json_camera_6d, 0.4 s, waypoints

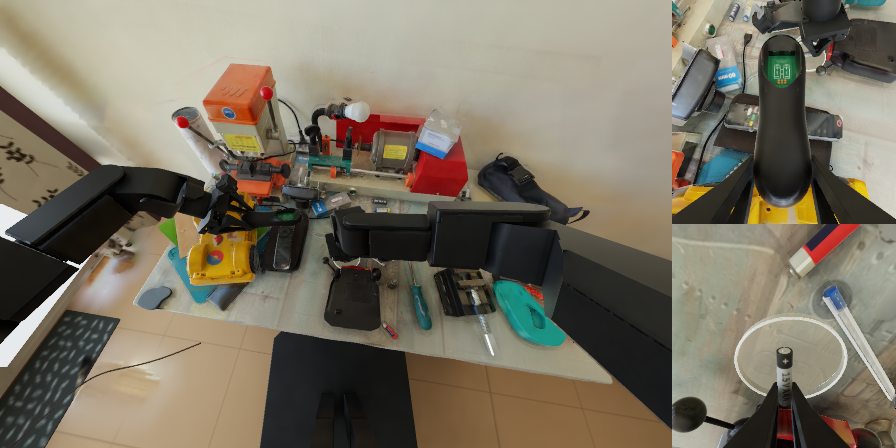R 29 96 597, 1 61 79, 98 -18 12, 9. L -205 -10 502, 68 30 67, 10 87 -49, 41. Base. Camera 594, 1 -49 -87
{"right": {"position": [0.029, 0.096, 0.597], "rotation": [-0.217, -0.774, 0.595, 0.976, -0.181, 0.121], "gripper": 0.009}, "left": {"position": [-0.205, -0.010, 0.502], "rotation": [0.722, -0.405, -0.562, 0.104, 0.865, -0.490], "gripper": 0.041}, "base": [0.000, 0.000, 0.000]}

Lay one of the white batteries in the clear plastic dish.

{"right": {"position": [0.029, 0.100, 0.603], "rotation": [-0.223, -0.774, 0.593, 0.975, -0.189, 0.121], "gripper": 0.003}, "left": {"position": [-0.204, -0.010, 0.502], "rotation": [0.713, -0.404, -0.573, 0.096, 0.866, -0.490], "gripper": 0.031}, "base": [0.000, 0.000, 0.000]}
